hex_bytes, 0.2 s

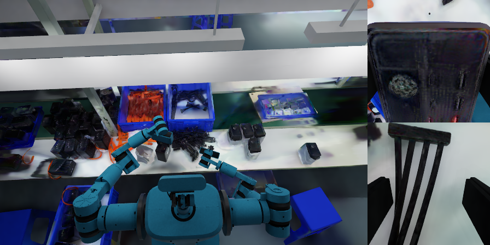R 182 1448 702, 15 89 43, 94 0 -34, 57. L -159 1238 673, 1 100 3, 95 0 -30, 70. Camera 1470, -1 83 56, 100 2 0

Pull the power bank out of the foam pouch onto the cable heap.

8168007DA7FD8048083218138428807FC811899725
